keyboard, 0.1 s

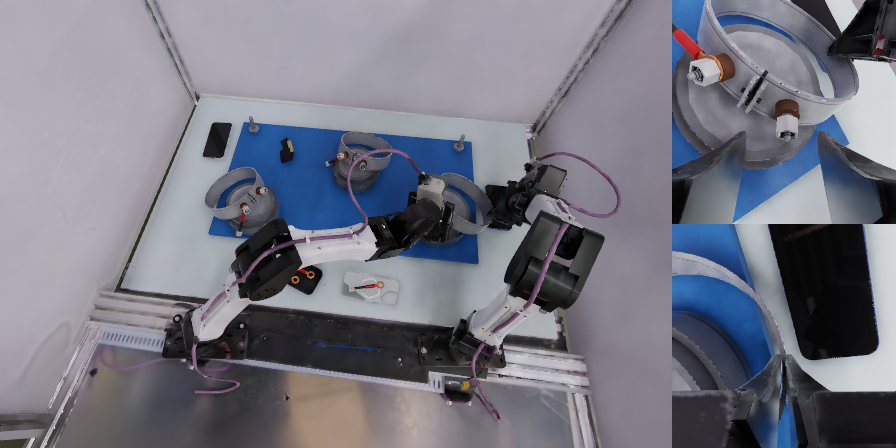R 420 880 498, -2 81 58, 87 30 -39, 5. L 249 817 444, 64 41 65, 77 -32 -56, 58. Camera 937, -1 88 47, 100 1 0

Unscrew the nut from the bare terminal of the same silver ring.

R> x5
